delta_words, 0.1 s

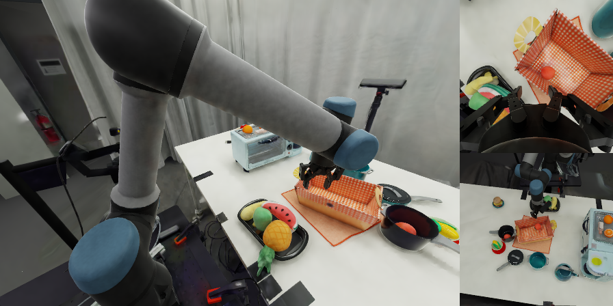R 268 416 467, -4 100 6, 100 5 -7, 60. Camera 558, -5 48 88, 99 10 0

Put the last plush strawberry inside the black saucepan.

R right 24 down 13 away 14 tipnear 2 cw 12 tipright 1 close 1
